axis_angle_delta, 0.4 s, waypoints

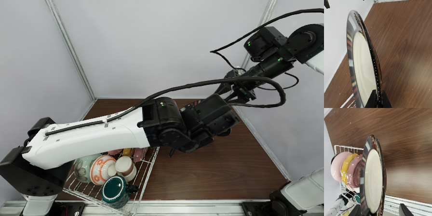R 275 -212 333, 26 52 -81, -19 -80 -57, 44. L 191 -117 275, 71 -40 -59, -70 -47 -53, 5. Camera -87 6 582, 77 0 -63, 0 -100 0

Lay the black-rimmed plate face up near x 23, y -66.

right position: -1.0 0.9 0.3; rotation: 0.34 0.94 -0.06 3.9; gripper: 4.4
left position: 1.1 1.6 -0.7; rotation: 0.67 -0.68 0.28 12.7; gripper: 0.0
